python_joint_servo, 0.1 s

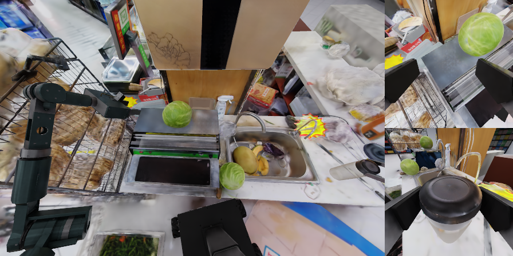R joints -137 50 152 -65 128 101 -104, 275 -718 193, 72 62 -31, 65 -76 -1, 69. L joints -142 -80 113 -74 -45 85 25, 760 284 360, 39 -48 -79, -78 -63 0, 79. Torso joints 213. Base. Camera 325 88 806, 50 -10 -86, -23 -97 -3
right.servo_j([-2.384, 0.872, 2.661, -1.126, 2.240, 1.771, -1.819])
right.gripper.move(0.069)
left.servo_j([-2.472, -1.396, 1.978, -1.288, -0.793, 1.478, 0.442])
left.gripper.move(0.079)
torso.move(0.213)
base.move(0.000, 0.000, 0.000)

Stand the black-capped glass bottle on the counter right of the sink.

right.servo_j([-2.388, 0.786, 2.649, -0.912, 2.263, 1.877, -1.934])
right.gripper.move(0.028)
left.gripper.move(0.080)
